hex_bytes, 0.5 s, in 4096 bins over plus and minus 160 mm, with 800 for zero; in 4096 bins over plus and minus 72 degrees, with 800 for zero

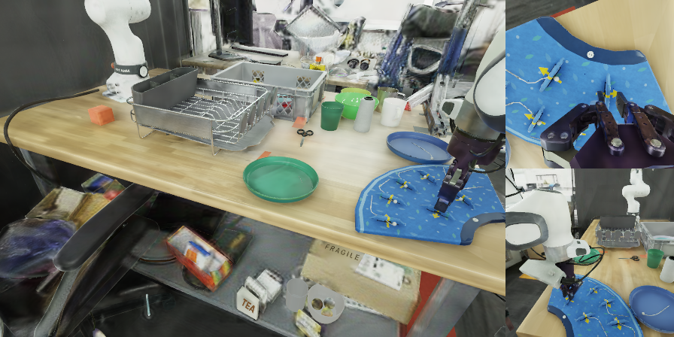R 406 373 461, 0 100 1, -69 1 -72, 24. Camera 414, 1 54 84, 100 -2 0

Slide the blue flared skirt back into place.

7FE7F97FA800800800B7E
